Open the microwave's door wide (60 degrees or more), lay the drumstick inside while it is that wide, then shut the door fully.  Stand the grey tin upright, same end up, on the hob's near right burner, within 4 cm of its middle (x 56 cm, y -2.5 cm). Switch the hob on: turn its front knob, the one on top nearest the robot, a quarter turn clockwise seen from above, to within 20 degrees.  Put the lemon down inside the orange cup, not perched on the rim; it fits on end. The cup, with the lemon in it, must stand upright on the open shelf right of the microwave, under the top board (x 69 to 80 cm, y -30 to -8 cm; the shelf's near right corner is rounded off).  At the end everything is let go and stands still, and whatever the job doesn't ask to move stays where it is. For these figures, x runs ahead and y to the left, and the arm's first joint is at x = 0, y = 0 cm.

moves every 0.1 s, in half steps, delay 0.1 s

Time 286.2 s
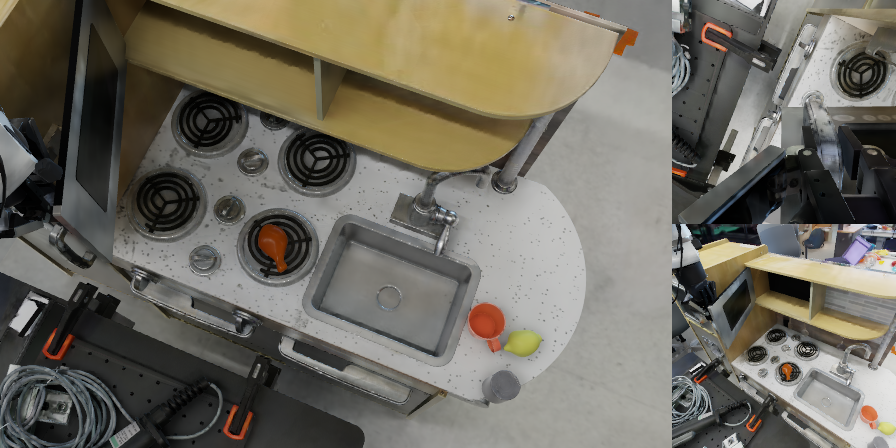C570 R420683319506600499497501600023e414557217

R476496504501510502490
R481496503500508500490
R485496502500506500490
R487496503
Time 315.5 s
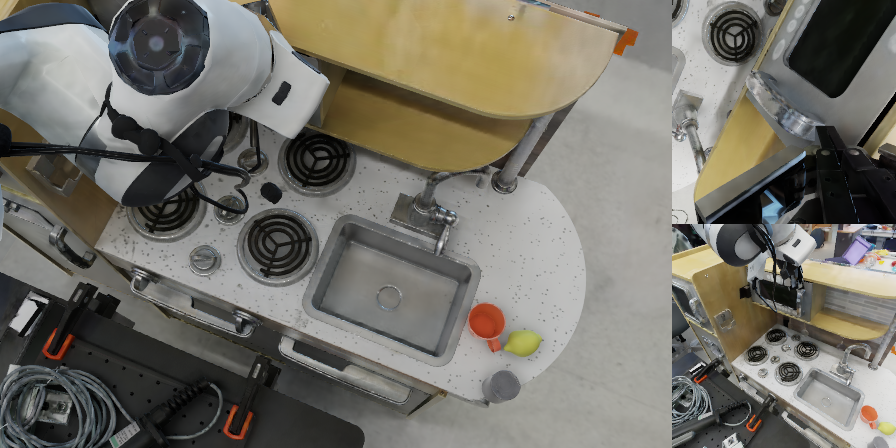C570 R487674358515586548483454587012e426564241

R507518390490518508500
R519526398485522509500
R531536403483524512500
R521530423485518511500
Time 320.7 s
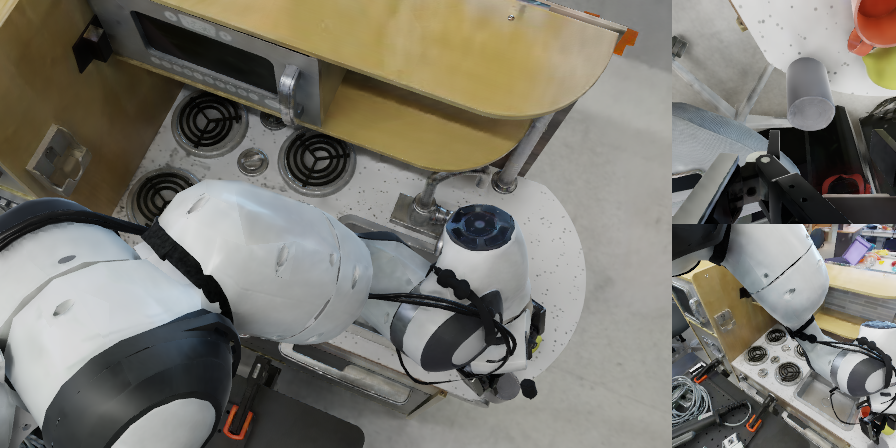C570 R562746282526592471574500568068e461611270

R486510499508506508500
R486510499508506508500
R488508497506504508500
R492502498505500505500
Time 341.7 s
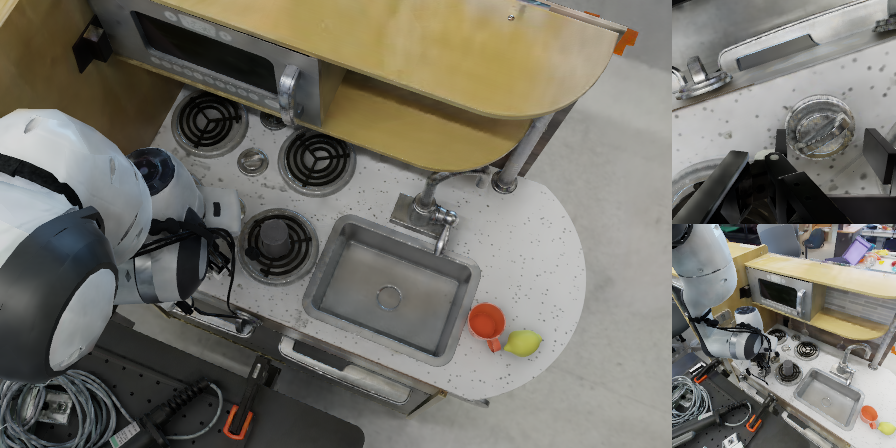C570 R448768331500600500423500564059e438604280

R498498493
R498498493
R499498496
hold
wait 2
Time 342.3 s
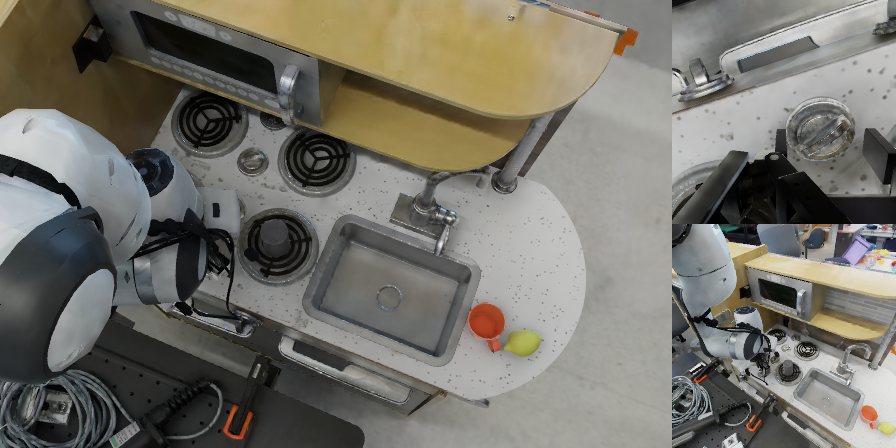C570 R448767331500600500423500564059e438604280

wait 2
R500502500500500502460
R500502500500500502460
R500502500500500502460
R500502500500500502460
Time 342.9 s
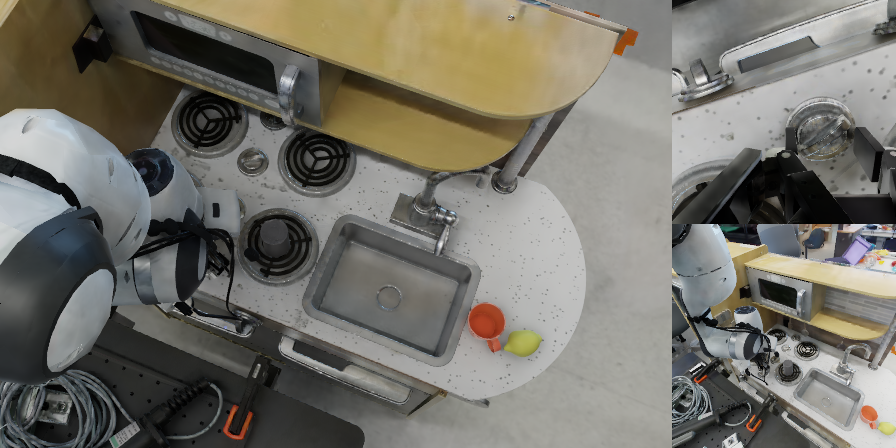C570 R448767330500600500423500564037e438604280

R500500500500500502462
R500502500500500500465
R500502500500500500465
R500504500500500500468
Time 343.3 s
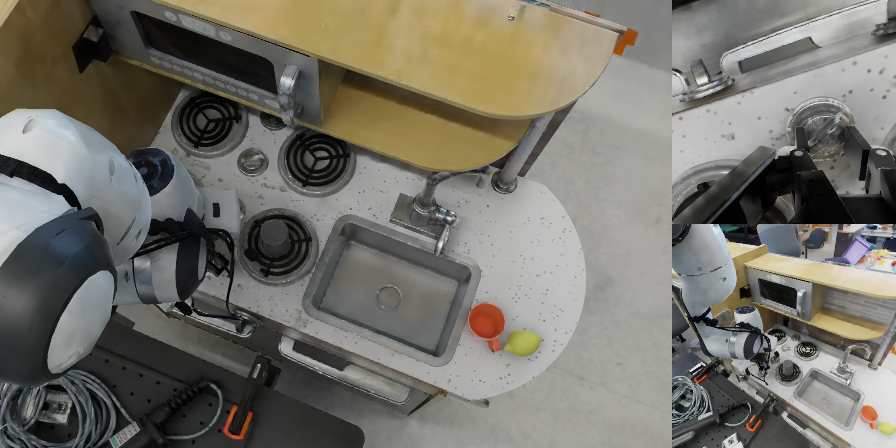C570 R448767330500600500423500564023e439604280

R498506500500500500476
R498506501500500500486
R498500500500500500491
R498500500500500500491
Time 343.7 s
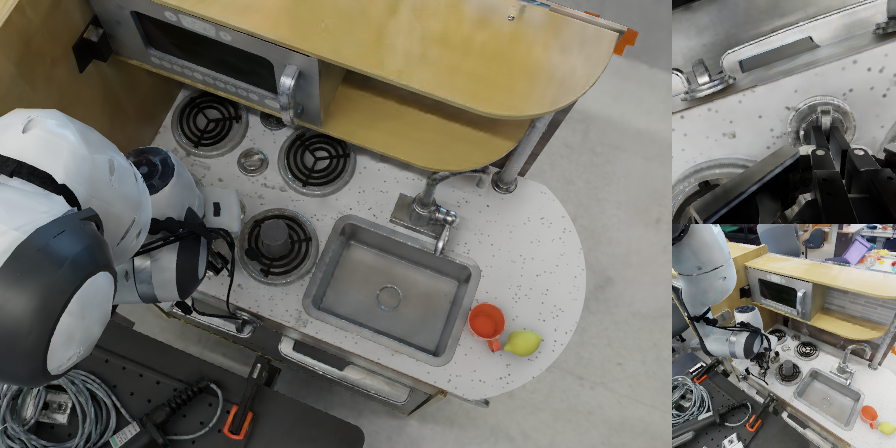C570 R448767330500600500423500564009e439603279

R498500500500500500491
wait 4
R498500500500522500491
R498500500500544500491
R498500500500586500491
R498500500500618500491
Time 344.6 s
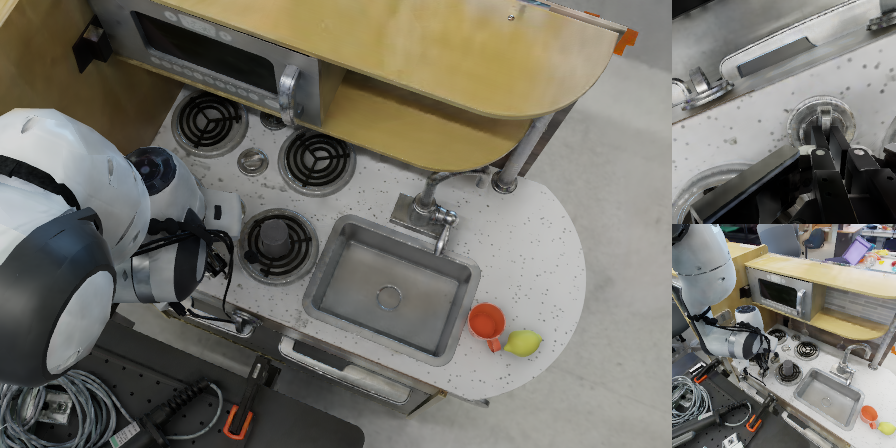C570 R448767330499600500436500577009e437603280

R498500500499638498491
R498500500497648495491
R498500500497650495491
R498500500497648495491
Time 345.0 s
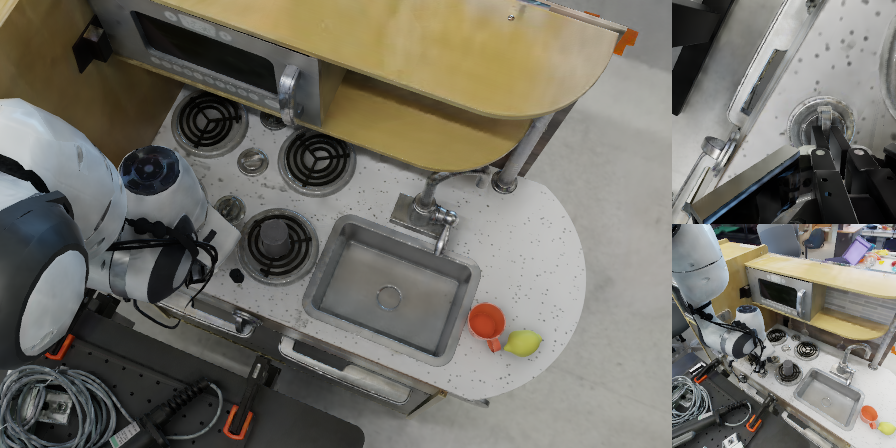C570 R448767330498600500504500600009e432603281

R498500500497628497491
R498500500497608497491
R498500500496576499491
R498500500496552499491
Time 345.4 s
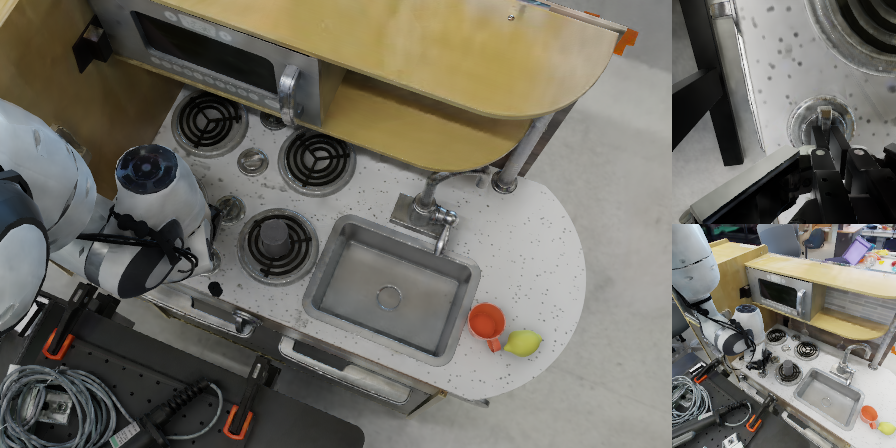C570 R448767330499600501558500582009e427603283

R498500500496532499491
R498500500496518499491
R498500500497512497540
R498500500497508497540
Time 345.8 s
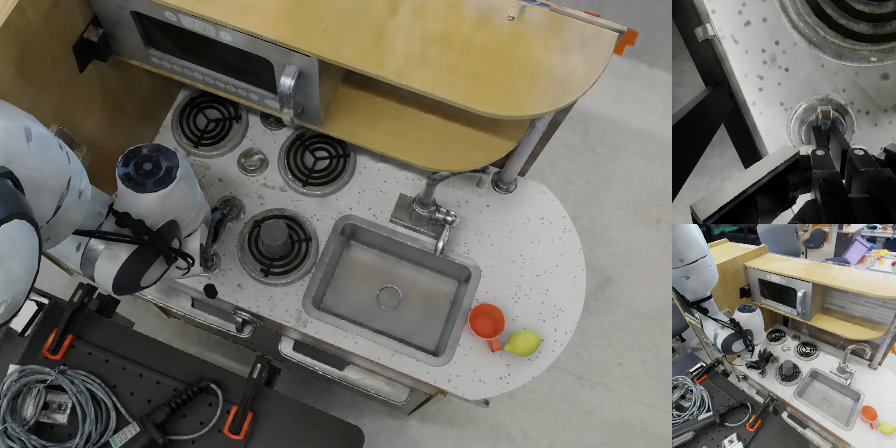C570 R448767330499600501566500575010e425603283

R500500502497506497540
R503500505499504498540
R504500507500502498532
R506500508502502499523
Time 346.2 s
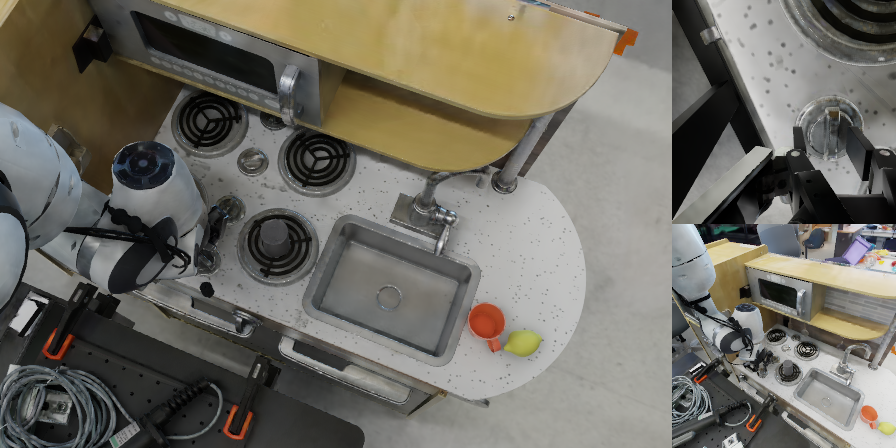C570 R447767329499600499568501573044e423603283

R507500506502500499515
R505502505502500500506
R503502503
hold
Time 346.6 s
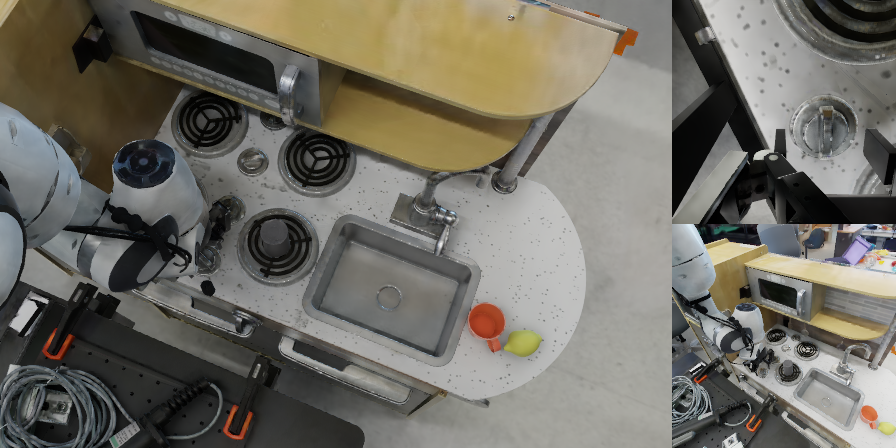C570 R447766330500600499568501573059e423603283

hold
hold
hold
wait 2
R498482501
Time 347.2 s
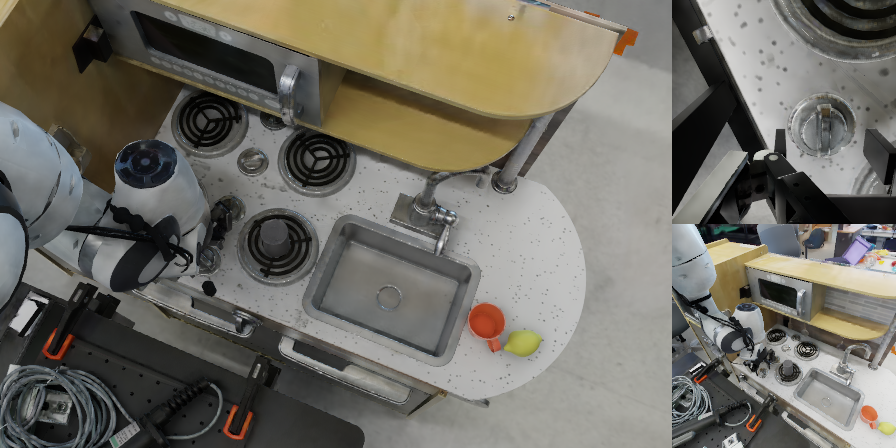C570 R448766330500600499569501573059e423603283

R497462503
R505420497
R513378491
R523350473
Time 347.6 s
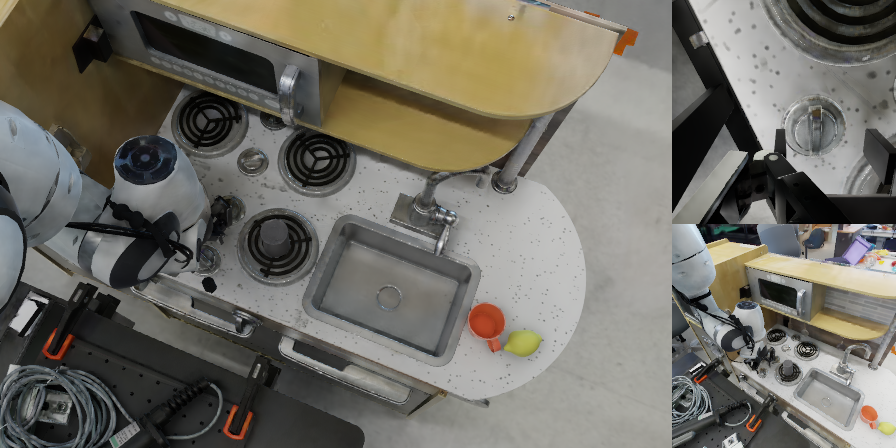C570 R449761332500600501569499572059e423598281

R529334458
R522356452496496499500
R512384452494496499500
R499426454494494499500
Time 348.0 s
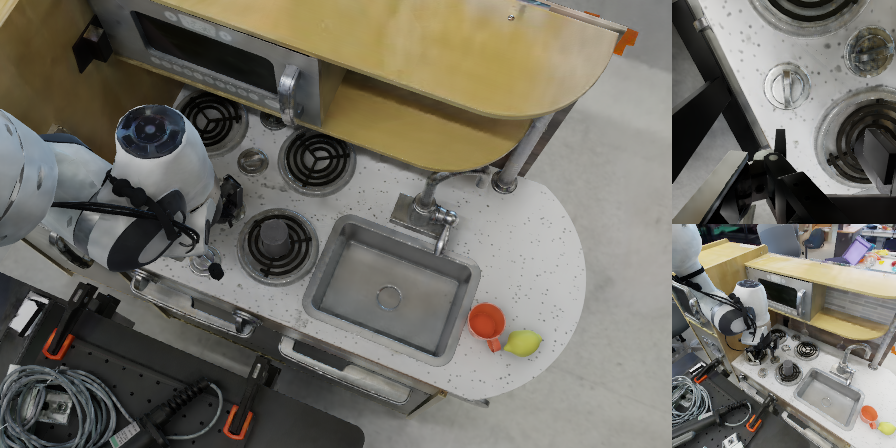C570 R455741331500600502570499572059e422586272

R491460463494494500500
R487482468494496499500
R490490473494496499500
R494490476494496499500
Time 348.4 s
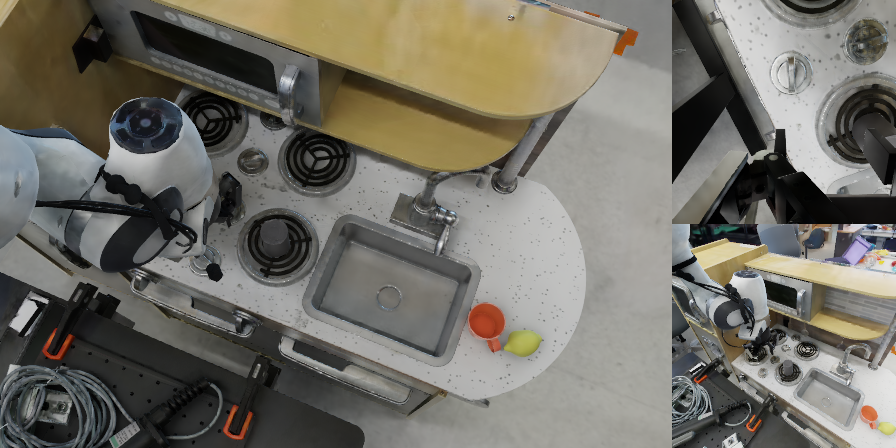C570 R455738329499600502570500572059e421581268

R495488480494496499500
R496488484
R497488489
R498490493
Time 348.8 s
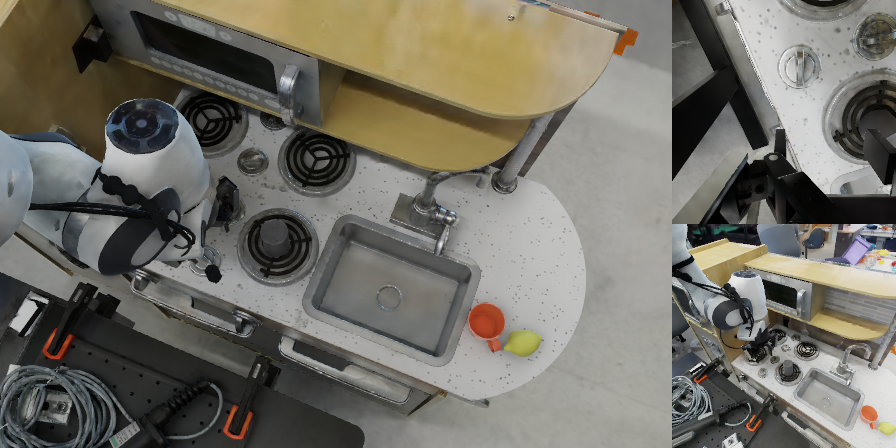C570 R454737327500600499568501574059e420581268

R499496498
hold
hold
hold
